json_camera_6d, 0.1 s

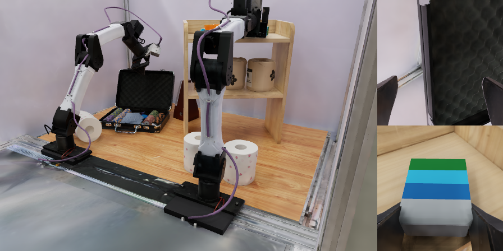R 249 -354 1118, 47 -34 81, 88 19 -43, 64. L -220 -300 1536, 50 55 67, -17 82 -55, 90. Camera 553, 0 -92 -38
{"right": {"position": [0.249, -0.354, 1.118], "rotation": [0.009, -0.920, -0.392, 0.883, 0.191, -0.429], "gripper": 0.064}, "left": {"position": [-0.220, -0.300, 1.536], "rotation": [0.850, -0.162, -0.502, -0.166, 0.821, -0.547], "gripper": 0.090}}

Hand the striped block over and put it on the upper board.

{"right": {"position": [0.248, -0.358, 1.114], "rotation": [0.010, -0.923, -0.386, 0.882, 0.190, -0.432], "gripper": 0.078}, "left": {"position": [-0.217, -0.293, 1.550], "rotation": [0.850, -0.155, -0.503, -0.165, 0.829, -0.535], "gripper": 0.090}}
